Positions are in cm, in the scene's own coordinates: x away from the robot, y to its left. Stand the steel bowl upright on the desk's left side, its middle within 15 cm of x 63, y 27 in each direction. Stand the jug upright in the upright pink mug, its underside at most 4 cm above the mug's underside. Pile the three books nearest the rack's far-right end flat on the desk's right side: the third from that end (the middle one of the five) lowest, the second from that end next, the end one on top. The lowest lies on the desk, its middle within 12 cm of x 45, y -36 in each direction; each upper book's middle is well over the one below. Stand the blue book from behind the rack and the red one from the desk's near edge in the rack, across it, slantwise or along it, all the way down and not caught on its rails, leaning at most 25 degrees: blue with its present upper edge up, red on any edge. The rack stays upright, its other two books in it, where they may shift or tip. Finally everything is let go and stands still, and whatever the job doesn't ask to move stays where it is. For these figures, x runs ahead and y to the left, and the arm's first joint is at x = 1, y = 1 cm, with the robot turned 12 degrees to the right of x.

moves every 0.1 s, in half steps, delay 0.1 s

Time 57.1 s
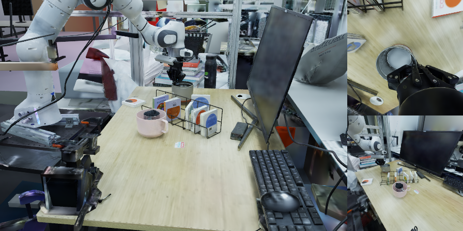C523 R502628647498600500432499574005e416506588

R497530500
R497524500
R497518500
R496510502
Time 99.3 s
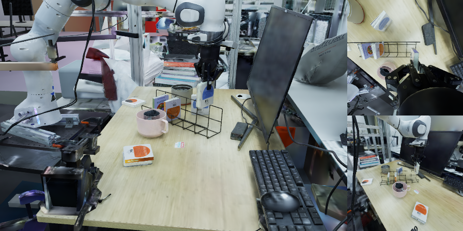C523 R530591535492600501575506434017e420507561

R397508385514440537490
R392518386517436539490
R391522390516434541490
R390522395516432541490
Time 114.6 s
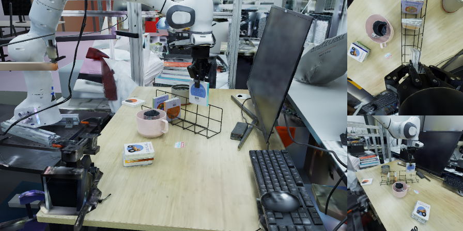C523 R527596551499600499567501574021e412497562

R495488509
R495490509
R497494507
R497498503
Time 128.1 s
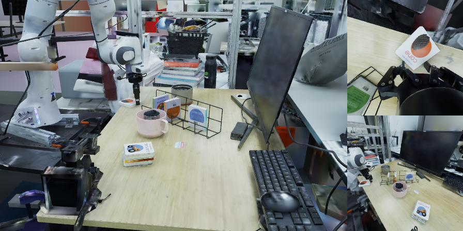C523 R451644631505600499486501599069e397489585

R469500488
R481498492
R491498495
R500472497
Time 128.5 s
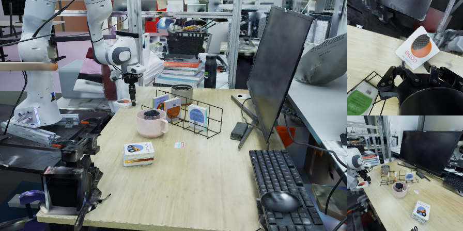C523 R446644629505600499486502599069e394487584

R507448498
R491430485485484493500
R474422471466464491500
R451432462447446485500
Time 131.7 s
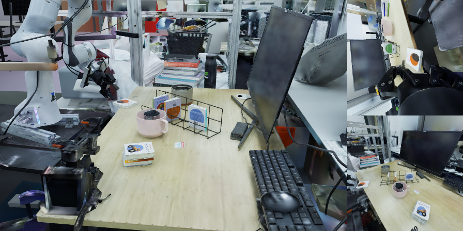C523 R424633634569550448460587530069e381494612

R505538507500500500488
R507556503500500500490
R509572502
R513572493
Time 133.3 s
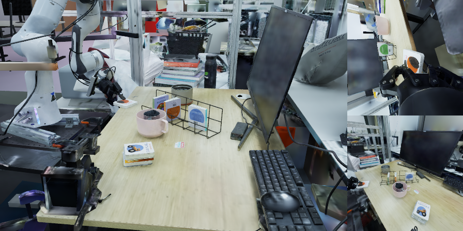C523 R432644629569550447460587529057e388501615

R498506499
hold
hold
R500496503
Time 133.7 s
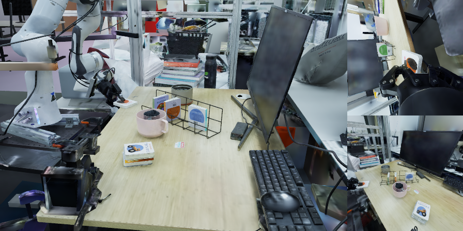C523 R432645628569550448460587530057e389501616

R500496503
R500496503
hold
R502496501
R502496501
R503496500
R502496501
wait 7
R500498497500500500460
R500498497500500500460
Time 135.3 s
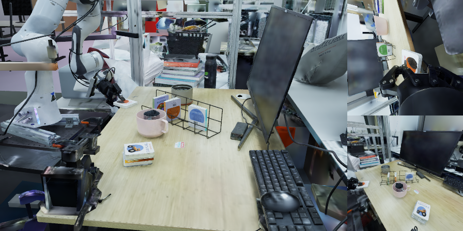C523 R432645629569550448460587530056e389501616

R500498497500500500460
R500498497499500502460
R500500497499500502465
R500508497500500503470
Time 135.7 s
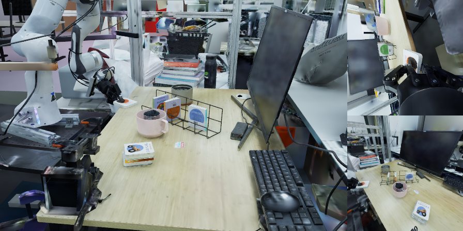C523 R432643629570549448461587530030e388501616

R501514496502500504471
R501516496502500504472
R501516496502500504472
R501516496
R501516496
R503516497
R503516497
R501494493
R499474489
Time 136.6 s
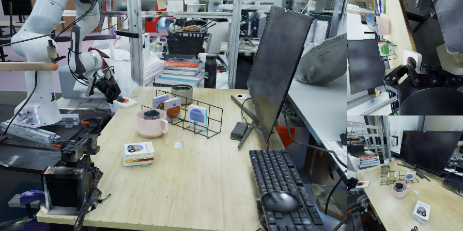C523 R432642629570548448462588530028e387499614

R500452490
R500436490501502506475
R498428480502506510479
R494424472507510513484
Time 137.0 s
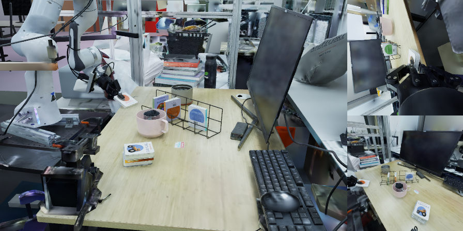C523 R433636628570548447463588530015e385495611

R497408446518524522487
R503392423528536528487
R529378407543542535487
R551368402555542537490
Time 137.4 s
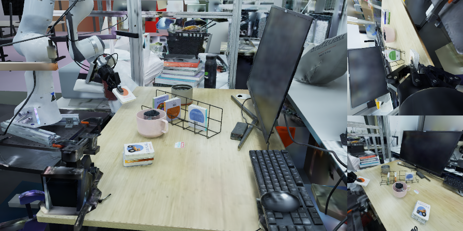C523 R433622620553560441459580544014e376484594

R571366400567542539490
R577368403572542538490
R584382406573544531490
R592394412571548524490
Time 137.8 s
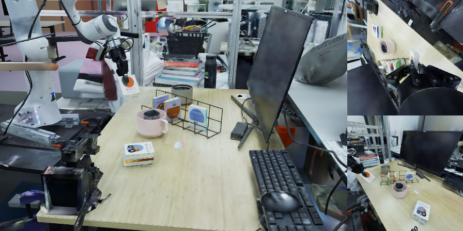C523 R446603604524585454462552576014e361475572

R605420415563558515490
R623440419556566510490
R643464423547576502490
R658482423538584498490
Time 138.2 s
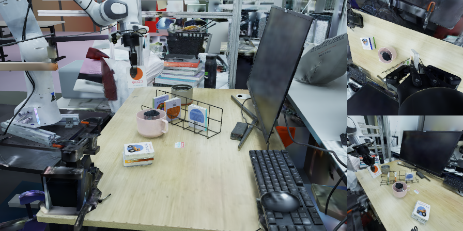C523 R459590589507597478489522597014e356475563

R668498420532590495490
R675508421528596494490
R678512418527598496490
R682512416524600496490
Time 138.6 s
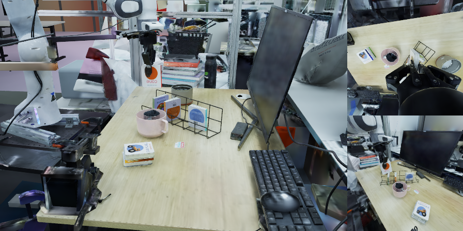C523 R480588576503600494533504594014e368476565

R673524414518582497490
R666540413511564499490
R629550430504540501490
R599554444502524501490
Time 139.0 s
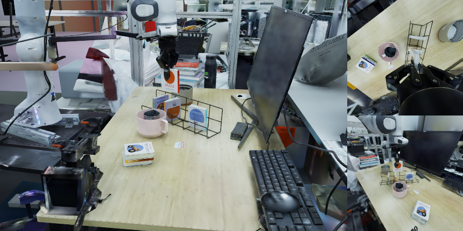C523 R500590563504600503563495577014e384480567

R566542469499514502490
R544526484499508502490
R532512492
R524504496
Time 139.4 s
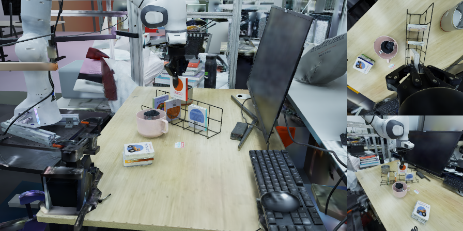C523 R506595560503600503567496575014e393484568

R519504495
R517506495
R514508496
R511508496
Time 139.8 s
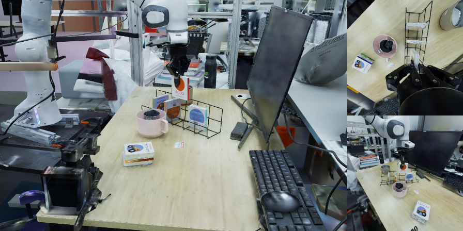C523 R507595560504600503567495574014e394484569

R507506498
hold
hold
R496496502
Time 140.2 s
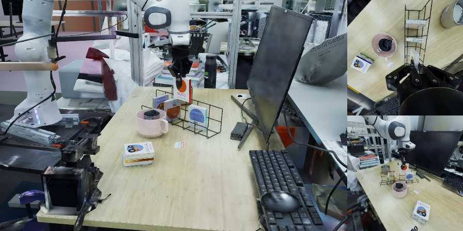C523 R509596559504600502568496574014e396485569

R495496503
R495496503
R496496502
R494496501
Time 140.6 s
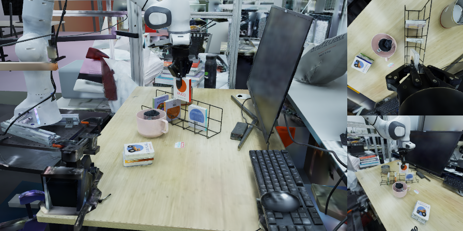C523 R509596559503600502568496573014e396485569

R496496499
R496496499
R497496500
R496496502
R496498502
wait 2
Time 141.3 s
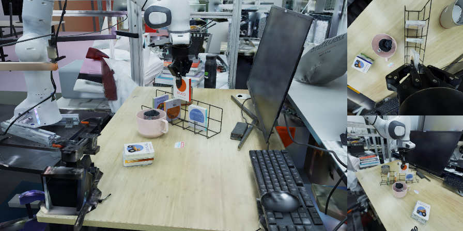C523 R508595559503600503568496573014e395485569

R497502500
R497502500
R500526500500494503490
R503548500501490508490
R506572499502490507490
R511592499501492506490
R515604497502494501490
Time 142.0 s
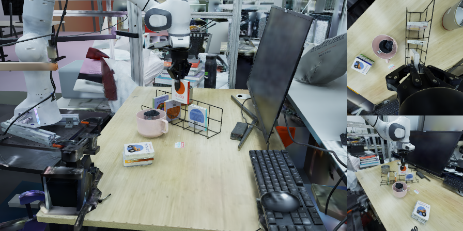C523 R507600560500600503567498574014e397486569

R519608495501494498490
R519606495501494496490
R518602494501494496490
R516580493501494496490
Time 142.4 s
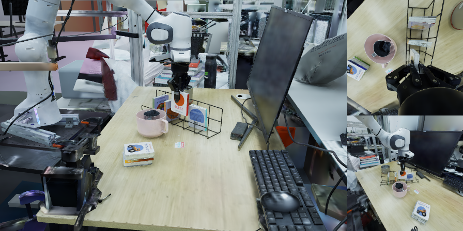C523 R506614560498600503566499575013e403490571

R515562494501496496490
R515546494502496494490
R517536495502496494490
R514534496502496494490
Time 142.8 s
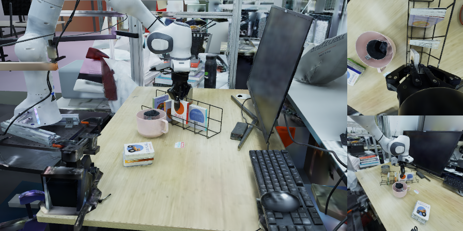C523 R506622560498600503566500575013e408494571

R509536495501496496490
R509532495501494496490
R511526496501494496490
R514518496502494494490
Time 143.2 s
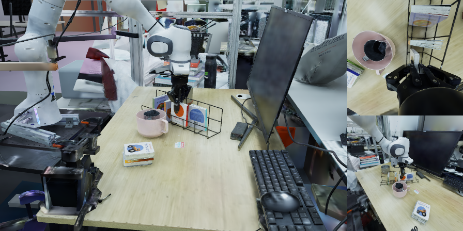C523 R506625560497600502566500575013e408494571

R515514494502496494490
R515514494502496494490
R512514494502496494490
R509514495
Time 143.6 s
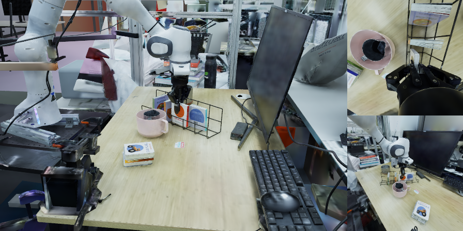C523 R507625560499600503566498576013e409495571

R505510497
R504506498
hold
hold
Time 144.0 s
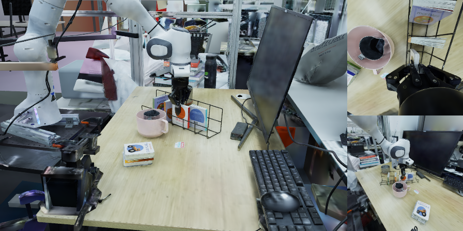C523 R508626559500600503565497576013e409495571

hold
R502502501500500500521
R502502501500500500521
R502502501499500502521
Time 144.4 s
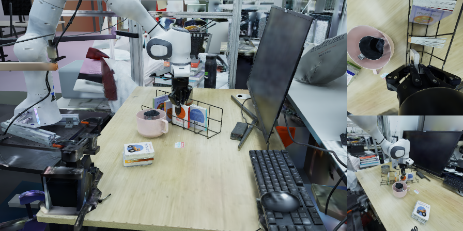C523 R508627559500600503565497576018e410495571

R500500500499500502513
hold
R503496500
R503494500
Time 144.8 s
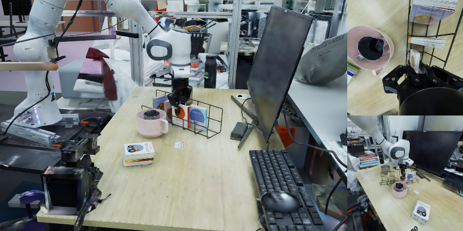C523 R508627559500600503565497576035e410496571

R503494500
R500496500
hold
hold
hold
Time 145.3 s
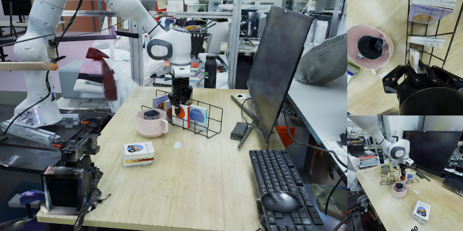C523 R508627559500600503564497576035e410495571

R490480500
R486462499
R486442499
R487426500
R489410501
R490400500
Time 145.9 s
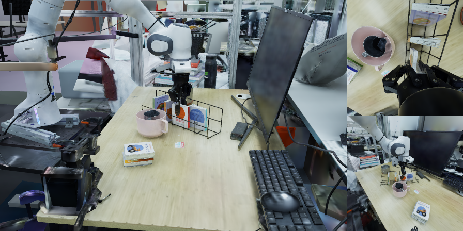C523 R508621559500600503564498577035e407493570

R490390500
R490384500
R492402501
R494420501
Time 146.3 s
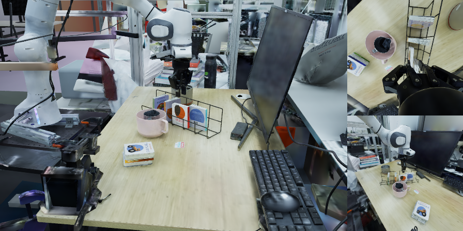C523 R508606559500600503564497577035e401489569

R494454501
R494478501
R493494499
R493500499
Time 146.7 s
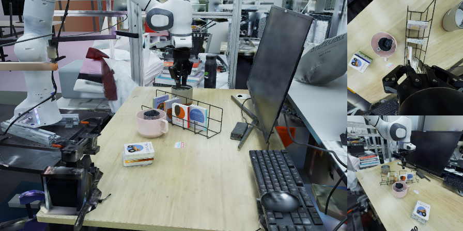C523 R509598559500600504564497577035e398486569

R493498499
R496498499
R496498499
hold
